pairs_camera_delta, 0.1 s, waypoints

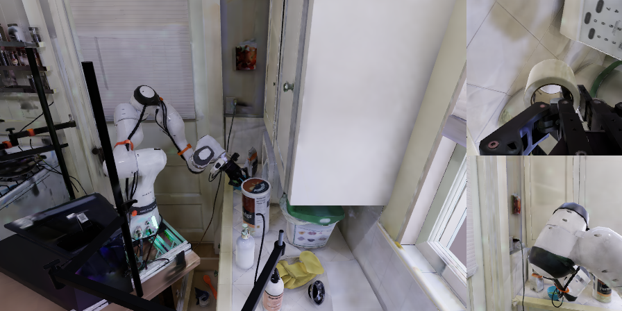R 76 163 1357, 68 74 -1, 71 -65 -27, 14. Camera 892, 0 -89 -46

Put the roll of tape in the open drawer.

position x=-80 y=+4 z=+36 rotation rx=-7.0 ry=-5.3 rz=+11.6 grip=-13
